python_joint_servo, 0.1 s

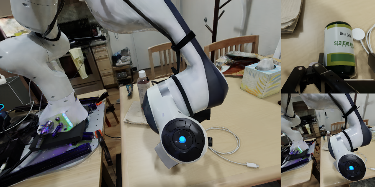R joints -35 39 -7 -116 59 125 30, 467 -243 23, 31 58 -76, 88 -48 -1, 77. Camera 298 -599 480, 6 85 -52, 97 -17 -17
arm.servo_j([-0.611, 0.689, -0.114, -2.030, 1.035, 2.190, 0.528])
arm.gripper.move(0.077)

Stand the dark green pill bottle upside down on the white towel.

arm.servo_j([-0.436, 0.552, -0.163, -2.187, 0.956, 2.448, 0.682])
arm.gripper.move(0.076)
